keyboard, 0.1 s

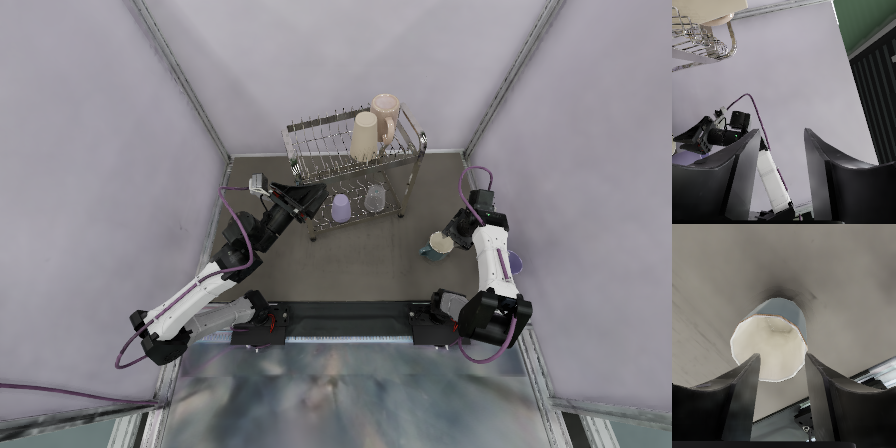R 368 820 390, 15 92 36, 76 13 -64, 43. L -53 501 371, 62 -24 75, -7 -97 -24, 42. Camera 965, -3 87 49, 100 3 0

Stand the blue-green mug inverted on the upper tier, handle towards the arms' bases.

R> x1 L> x1
